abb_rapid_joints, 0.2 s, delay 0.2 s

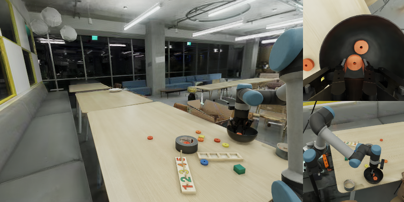R joints -239 -71 103 -122 -90 -9, 405 -423 53, 0 0 -100, -77 -64 0, 33. Camera 195 563 477, 68 -69 -24, -72 -70 -3
MoveAbsJ [-239.3,-71.1,103.0,-121.9,-90.3,-9.1], vmax, fine, tool0;
g_MoveTo 33.4;

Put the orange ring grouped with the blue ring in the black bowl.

MoveAbsJ [-239.2,-70.2,103.9,-123.5,-90.3,-9.1], vmax, fine, tool0;
g_MoveTo 5.0;
